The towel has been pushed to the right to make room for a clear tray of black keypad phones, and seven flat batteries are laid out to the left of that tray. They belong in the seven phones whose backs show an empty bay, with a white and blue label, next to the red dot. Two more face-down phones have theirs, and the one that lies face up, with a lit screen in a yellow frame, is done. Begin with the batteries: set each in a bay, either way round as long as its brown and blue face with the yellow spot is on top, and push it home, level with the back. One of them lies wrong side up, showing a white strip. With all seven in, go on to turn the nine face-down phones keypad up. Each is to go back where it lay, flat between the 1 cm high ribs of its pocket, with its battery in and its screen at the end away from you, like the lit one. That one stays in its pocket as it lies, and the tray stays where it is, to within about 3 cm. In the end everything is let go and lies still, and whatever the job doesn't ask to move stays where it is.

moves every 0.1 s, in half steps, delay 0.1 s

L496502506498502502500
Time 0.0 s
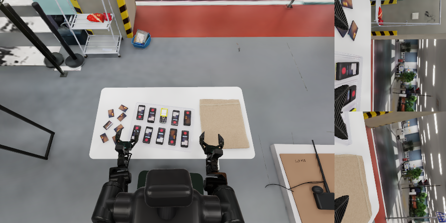C565 R568775346513511599598512486095e557745198 L427782357507508599600498493095e430750211

L491506511496502502500
L480506525483510509463e419490516
L476508532471520514463e380482525
L469500544462532523468
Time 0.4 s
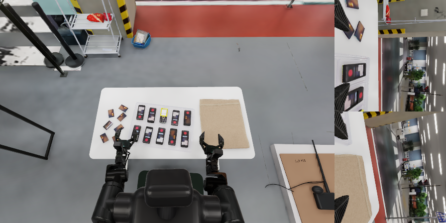C565 R568775346513511599598512486095e557745198 L424786360513522597599501486074e419749216

L462506551454534525484
L447496566452534529500
L444498574450538528500
L444498574450538528500
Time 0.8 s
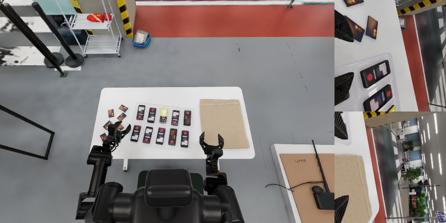C565 R568775346513511599598512486095e557745198 L416792369530561573590506458058e397740238

L443504568450534528500
L454502557456530527500
L458500549460526523500
L475502534473520516500
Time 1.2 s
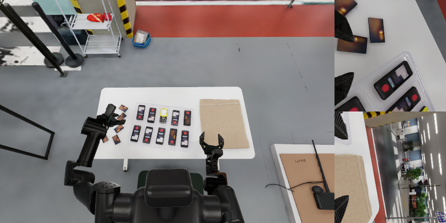C565 R568775346513511599598512486095e557745198 L408796378531587539577501436058e388726270

L482498529485512511500
L495502512492504505500
L499500508
hold
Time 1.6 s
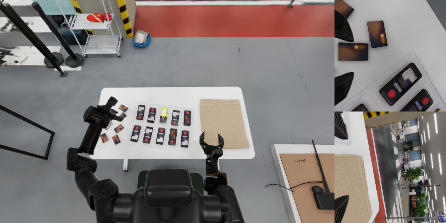C565 R568775346513511599598512486095e557745198 L406796382529591531574500432058e391720281

hold
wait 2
L495502508
L493506516
L495522514
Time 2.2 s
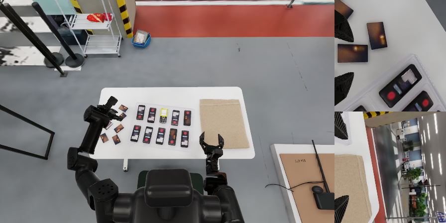C565 R568775346513511599598512486095e557745198 L405796383528591531574500432058e392720283

L497536512
L500546504
L500548500
L500538498
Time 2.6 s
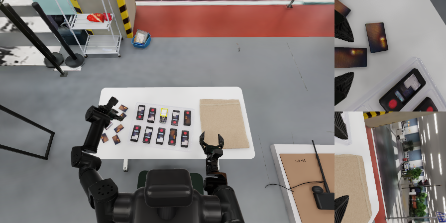C565 R568775346513511599598512486095e557745198 L404804385529590532574501432058e396721285

L500530494
L502520496
L500516496
L500510498500500500492
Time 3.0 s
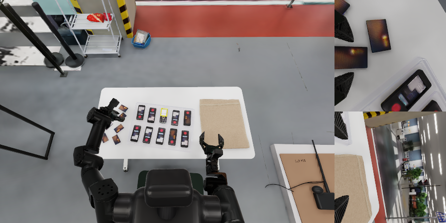C565 R568775346513511599598512486095e557745198 L404808385529591531574500432058e397722286

L500506498500500500492
L500504496500500500480
L500504496500500500484
L500502498500500500489
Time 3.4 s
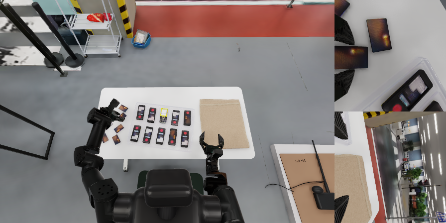C565 R568775346513511599598512486095e557745198 L405809385528590532574501432043e398722286

L498502498498500500494
L498502498498500500494
L498502498500500500494
L500502498500500500504
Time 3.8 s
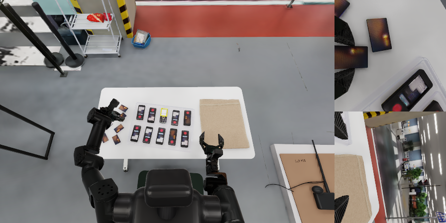C565 R568775346513511599598512486095e557745198 L405809385529591531574500432043e398722286

hold
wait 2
L500484498500498500500
L502466496500496500500
L519436483502486500500
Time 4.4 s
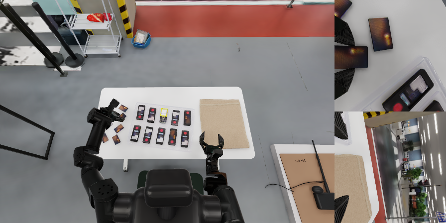C565 R568775346513511599598512486095e557745198 L404807383528591531575500434043e396723283

L534416468502476500500
L563432438504472498500
L580454416504468498500
L596486397502468496500
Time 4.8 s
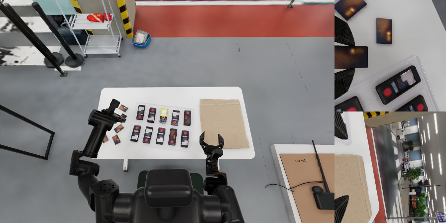C565 R568775346513511599598512486095e557745198 L413794371518591536588501453043e393728275

L602498399504466494500
L585512406502466496490
L575514401500458500490e535554430
L571522407500462498504e535554430
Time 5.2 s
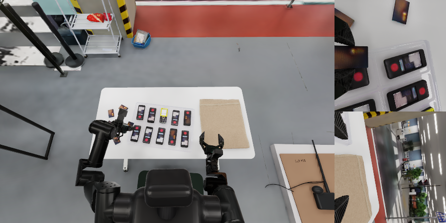C565 R568775346513511599598512486095e557745198 L427797358513590541595501468043e397737264

L560526418498466498500e529546432
L536520440498474498490e520530449
L517512465498486498490e510516471
L505502490500498498504
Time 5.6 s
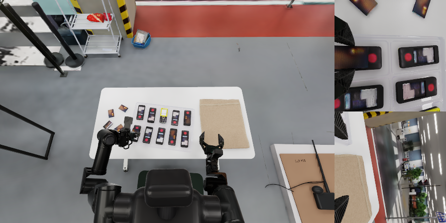C565 R568775346513511599598512486095e557745198 L434801347507591541598500482043e400743257

L500494506
L498494506
L500494504
L500494504
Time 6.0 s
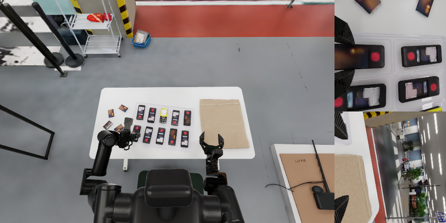C565 R568775346513511599598512486095e557745198 L434801348508591541598500482043e400743256

L500496504
L500496502
hold
hold
